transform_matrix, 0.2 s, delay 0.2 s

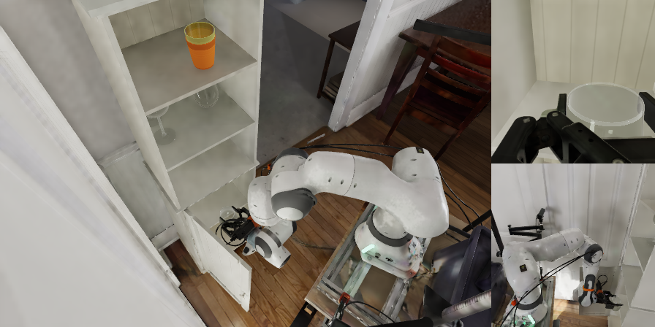R 551 170 147, 98 -9 -17, -9 -100 3, 72. Camera 99 598 1385, 37 -46 -81, -78 -63 0
matrix: 0.172 -0.090 0.981 0.551 0.010 -0.996 -0.093 0.170 0.985 0.026 -0.170 0.147; gripper: 0.072

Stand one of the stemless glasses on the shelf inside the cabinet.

matrix: 0.160 -0.027 0.987 0.610 -0.008 -1.000 -0.026 0.183 0.987 -0.004 -0.160 0.129; gripper: 0.032
